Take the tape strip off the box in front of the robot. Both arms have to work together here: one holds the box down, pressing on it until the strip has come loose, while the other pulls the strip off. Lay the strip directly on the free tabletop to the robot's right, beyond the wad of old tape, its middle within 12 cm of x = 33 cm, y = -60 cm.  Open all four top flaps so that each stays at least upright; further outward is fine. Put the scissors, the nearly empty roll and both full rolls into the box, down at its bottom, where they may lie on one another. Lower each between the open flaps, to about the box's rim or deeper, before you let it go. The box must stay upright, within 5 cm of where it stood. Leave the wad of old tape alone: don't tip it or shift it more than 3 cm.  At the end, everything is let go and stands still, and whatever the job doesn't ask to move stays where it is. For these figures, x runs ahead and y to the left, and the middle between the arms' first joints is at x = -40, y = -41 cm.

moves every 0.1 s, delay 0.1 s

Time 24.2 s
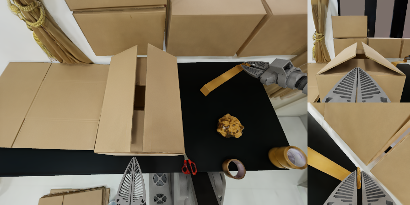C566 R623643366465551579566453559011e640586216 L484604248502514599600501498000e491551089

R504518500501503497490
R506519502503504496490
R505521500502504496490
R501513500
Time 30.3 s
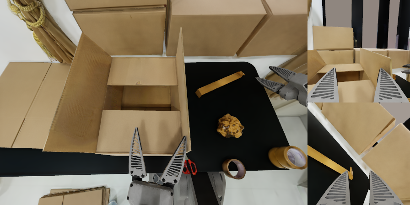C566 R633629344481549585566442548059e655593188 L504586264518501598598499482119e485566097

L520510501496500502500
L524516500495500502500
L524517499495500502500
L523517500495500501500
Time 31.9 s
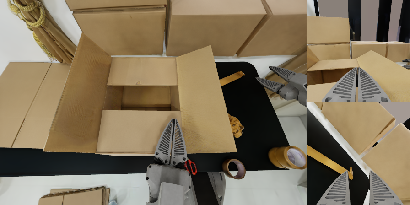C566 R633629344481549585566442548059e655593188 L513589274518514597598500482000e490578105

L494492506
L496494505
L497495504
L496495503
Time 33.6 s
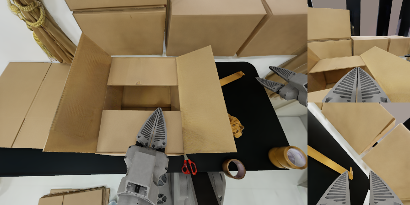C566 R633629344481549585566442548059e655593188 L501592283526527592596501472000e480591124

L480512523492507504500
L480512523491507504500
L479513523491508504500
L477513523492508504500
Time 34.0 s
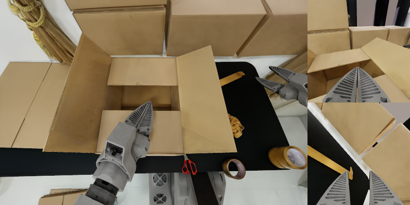C566 R633629344481549585566442548059e655593188 L493599292535541584592501461000e464592143

L476513523492507505500
L477514522491507505500
L478514522491507504500e461466536
L483515522493505504500e471471530
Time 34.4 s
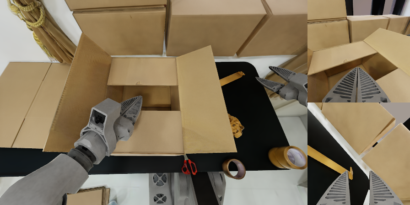C566 R633629344481549585566442548059e655593188 L485606300541553574588499452000e450585158

L488517522495504504500
L499518521498503502500
L503519522
L508518524
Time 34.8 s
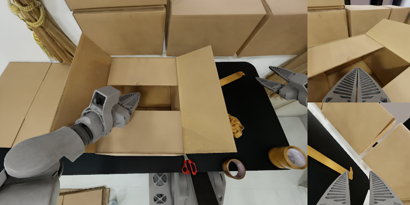C566 R633629344481549585566442548059e655593188 L485615308543558569585499448000e444579168

L510515526
L511508529
L512505531
L512482532
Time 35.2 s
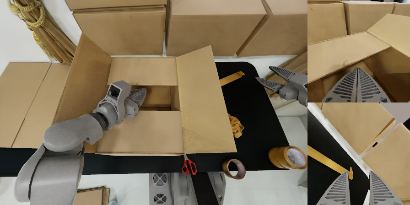C566 R633629344481549585566442548059e655593188 L491621318543558569585499448000e446580178

L512462532
L513455533
L515456534502499499500
L517460537505499498500
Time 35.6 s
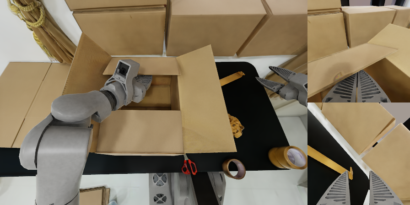C566 R633629344481549585566442548059e655593188 L497607330543558570585499448000e448578192

L521465540506499497500e508491531
L519472536506500497500e508492526
L514474533506500497500
L515479529505500497500
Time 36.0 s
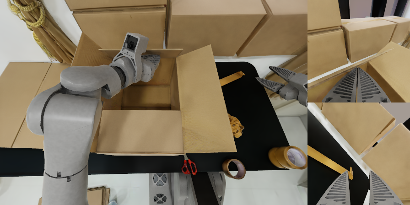C566 R633629344481549585566442548059e655593188 L505596344545550573585499448000e452575204

L515480529505499498500
L515479530506499498500
L515479529506500498500
L514480529505500498500
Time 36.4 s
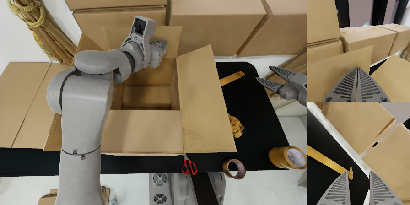C566 R633629344481549585566442548059e655593188 L512589354547544576585500448000e457574211

L514479530505499497500
L514479529505499497500
L502479506504500499500
L488478485
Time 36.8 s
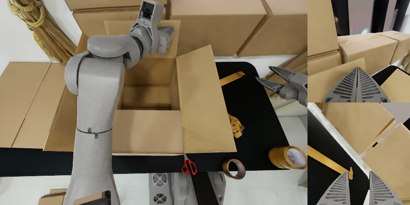C566 R633629344481549585566442548059e655593188 L516581363548537579585500448000e459572216

L482481474
L484486471
L490494483
L497502494
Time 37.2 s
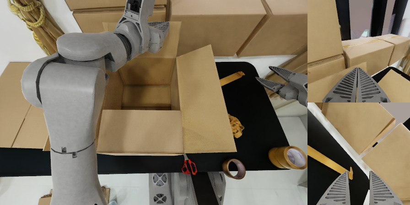C566 R633629344481549585566442548059e655593188 L510573354548537580586501448000e456573212

L500503498
L501502499
L501502499
L500502499
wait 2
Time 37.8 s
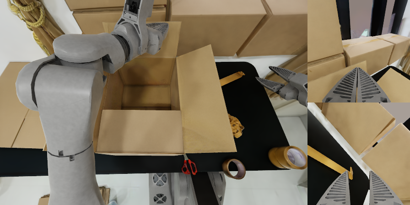C566 R633629344481549585566442548059e655593188 L510574354548537579586500448000e455573211

hold
hold
R489489497500496499460 L499502491501499499540
R479478495501492498460 L497504483503498499540
R476472495502491497461 L496509480504497499540
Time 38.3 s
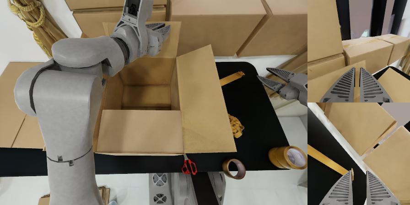C566 R629626342477550584562441552015e657592188 L509574350547535581586501449035e455576207

R484479497502494498485 L498508486503499499540
R482479497502494497500 L499507486503499499540
R476475495502491497500 L496504483504498499540
R473472495502490496500 L497507480504498499540
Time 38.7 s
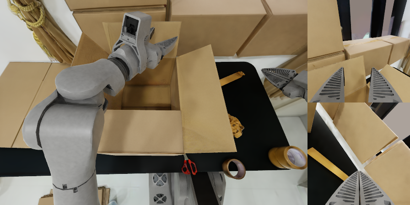C566 R622618340470549582554438557000e660589189 L508576343546531583587502451092e456583198

R482480497502493497500 L498506487502498499528
R480481496502493498500 L497505487503498499513
R474478494502490497500 L495504483504498499500
R469473493502489496500 L495507480504497499500
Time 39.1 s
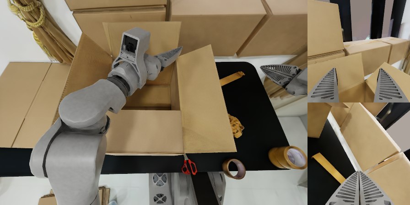C566 R614610338463549579545435561000e662586190 L507578337545526586588503453119e457588189

R480481496501493497500 L496505487503498500500
R480482496502492497500 L496505487503498500500e500506478
R473480493502490497500 L493504484504497500500
R468475492502488496500 L495506480504497499500
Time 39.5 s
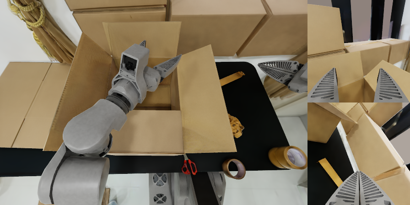C566 R605603335456550575534432565000e664583193 L506580330542522588590505456119e458592178

R479482496502492497500 L496505487
R479482496503492498500 L494506484502497500500
R471482491502489497500 L491505477504496500500
R477483493502491497500 L494506481504497500500
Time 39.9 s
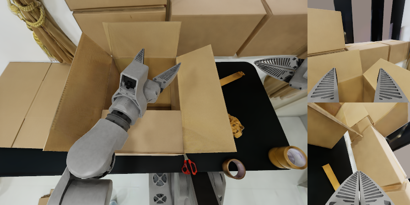C566 R597598333450550570524430567000e665581197 L505581324540518590591506458119e460594168

R477482495502492497500 L493508478504497500500
R471483492502489496500 L491507472505495499500
R469479492503487495500 L491509468504495499500
R470481492503488495500 L491510467504495499500
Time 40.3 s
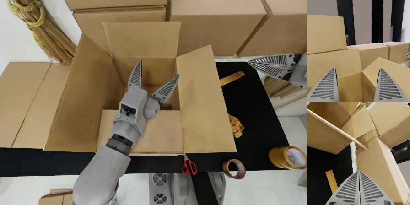C566 R585592328441552562509428569000e665578203 L503584312536511593593507463119e465595150

R469482492503488496500 L490510467504495500500
R468483492503487496500 L490510466504495500500
R469484492504487495500 L490509466503495500500
R468485491504487495500 L491509466503495500500
